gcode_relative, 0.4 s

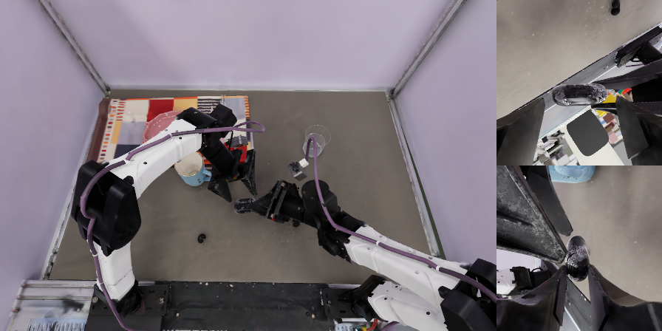R 227 -23 132, 47 77 -42, 11 -53 -84, 25. L 261 14 134, -28 -52 -81, -1 -84 54, 81. Camera 12 -10 801, 45 1 -89, 1 -100 0

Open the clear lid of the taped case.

T1 G91 G1 X0.9 Y-0.4 Z0.4 A0.1 B-0.4 C-0.2 S9.4
T2 G91 G1 X-3.3 Y-5.0 Z-7.3 A0.0 B0.0 C0.0 S82.0
